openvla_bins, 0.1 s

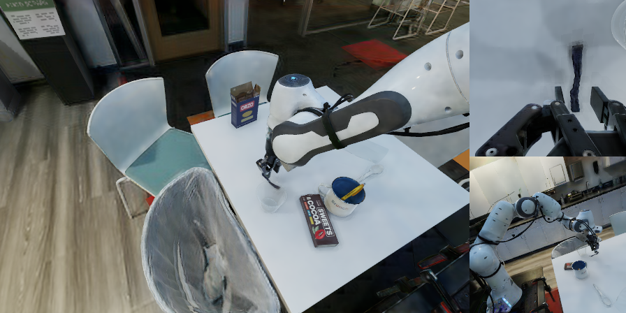R 126 52 770, -1 66 76, -82 43 -38, 35. Camera 662, 2 -65 -76

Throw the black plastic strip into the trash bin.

128 129 129 128 128 128 102
